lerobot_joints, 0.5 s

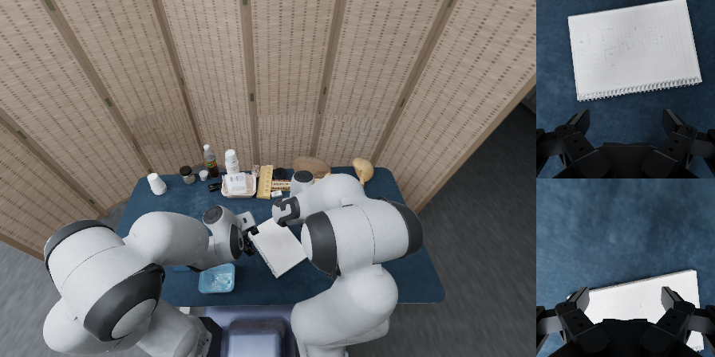R joints 4 2 3 -151 -3 153 34, 432 -198 109, 2 -2 -100, -94 -35 -1, 85. L joints -28 -8 -13 -164 -52 170 31, 326 20 123, 14 -27 -95, -91 -41 -2, 85. Camera -109 -67 1082, 63 0 -77, -1 -100 -1
{"right_j1.pos": 3.7, "right_j2.pos": 2.0, "right_j3.pos": 2.9, "right_j4.pos": -150.6, "right_j5.pos": -2.8, "right_j6.pos": 153.1, "right_j7.pos": 34.0, "right_grip.pos": 100, "left_j1.pos": -28.1, "left_j2.pos": -7.9, "left_j3.pos": -12.8, "left_j4.pos": -164.2, "left_j5.pos": -52.4, "left_j6.pos": 169.6, "left_j7.pos": 31.0, "left_grip.pos": 100}

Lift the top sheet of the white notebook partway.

{"right_j1.pos": 4.8, "right_j2.pos": 15.3, "right_j3.pos": 2.1, "right_j4.pos": -145.9, "right_j5.pos": -8.4, "right_j6.pos": 161.8, "right_j7.pos": 34.0, "right_grip.pos": 100, "left_j1.pos": -39.2, "left_j2.pos": 14.5, "left_j3.pos": -8.4, "left_j4.pos": -144.3, "left_j5.pos": -125.7, "left_j6.pos": 176.9, "left_j7.pos": 93.1, "left_grip.pos": 100}
